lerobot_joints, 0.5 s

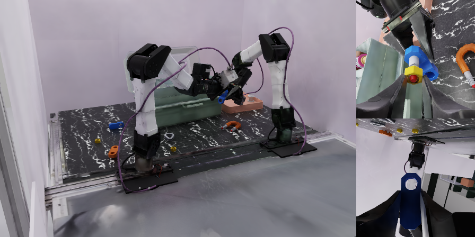R joints 0 108 78 -82 -48 46, 259 -163 149, -25 73 -63, -86 -47 -19, 26. L joints -64 89 48 31 3 46, 223 -116 194, 38 -91 -18, -70 -15 -70, 21. Camera -919 553 583, 86 -35 -37, -38 -93 0
{"right_j1.pos": -0.1, "right_j2.pos": 107.8, "right_j3.pos": 77.8, "right_j4.pos": -81.9, "right_j5.pos": -47.7, "right_j6.pos": 46.5, "right_grip.pos": 28, "left_j1.pos": -64.0, "left_j2.pos": 89.1, "left_j3.pos": 47.8, "left_j4.pos": 30.7, "left_j5.pos": 2.9, "left_j6.pos": 46.1, "left_grip.pos": 24}

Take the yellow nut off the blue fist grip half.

{"right_j1.pos": -0.1, "right_j2.pos": 107.8, "right_j3.pos": 77.8, "right_j4.pos": -81.9, "right_j5.pos": -47.7, "right_j6.pos": 46.5, "right_grip.pos": 0, "left_j1.pos": -61.0, "left_j2.pos": 86.9, "left_j3.pos": 45.5, "left_j4.pos": 34.2, "left_j5.pos": -5.9, "left_j6.pos": -21.5, "left_grip.pos": 0}
